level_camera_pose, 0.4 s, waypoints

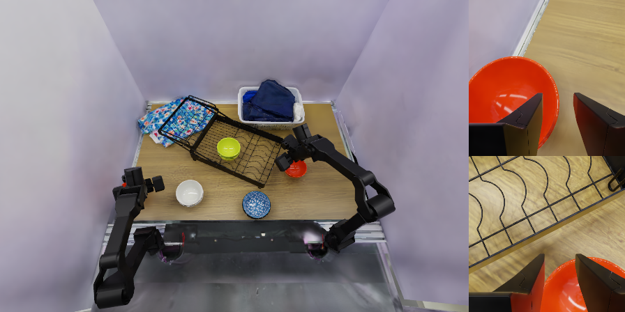R 240 842 480, -30 89 33, 79 4 62, 24. L -402 859 348, -34 76 56, 92 14 37, 24. Camera 957, 0 87 50, 100 -1 0
R560711370470589533579504562024 L399715337466576556592514537024

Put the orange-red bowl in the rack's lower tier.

R587714368476592530591511539024 L400715337465576555592514537024
